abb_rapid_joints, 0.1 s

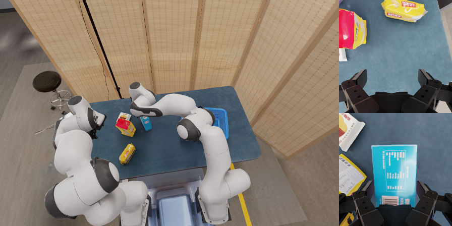R joints 15 47 29 -79 -24 120 -18, 591 177 135, 0 0 -100, 35 -94 0, 72. L joints 3 -17 20 -141 7 125 82, 401 434 272, 0 0 -100, -95 32 -1, 85. Camera -151 6 1261, 55 -2 -84, -8 -100 -2
T_ROB_R: MoveAbsJ [14.6,46.8,29.2,-79.4,-24.1,119.9,-17.7], vmax, fine, tool0;
T_ROB_R: g_MoveTo 71.5;
T_ROB_L: MoveAbsJ [3.4,-17.4,20.4,-141.3,7.3,124.8,82.5], vmax, fine, tool0;
T_ROB_L: g_MoveTo 85.0;

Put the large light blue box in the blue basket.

T_ROB_R: MoveAbsJ [14.7,46.8,29.1,-79.3,-24.1,119.8,-17.7], vmax, fine, tool0;
T_ROB_R: g_MoveTo 30.6;
